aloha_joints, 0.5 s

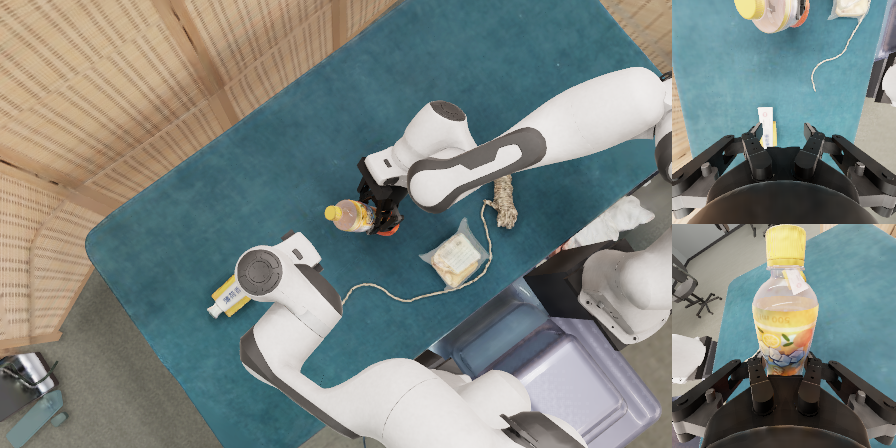R joints -23 37 58 -128 26 156 -118, 429 161 127, -19 64 -74, 94 -11 -33, 52. L joints 8 -14 9 -145 3 131 55, 413 382 230, 0 -1 -100, -100 -9 1, 65. Camera 318 311 1444, 10 -7 -99, -55 -83 0
[0.142, -0.250, 0.162, -2.534, 0.047, 2.283, 0.966, 0.77, -0.398, 0.639, 1.019, -2.235, 0.461, 2.728, -2.057, 0.61]

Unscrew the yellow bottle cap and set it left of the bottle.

[0.111, -0.389, 0.104, -2.575, 0.051, 2.185, 0.893, 0.76, -0.545, 0.830, 1.141, -2.293, 0.454, 2.788, -2.333, 0.14]
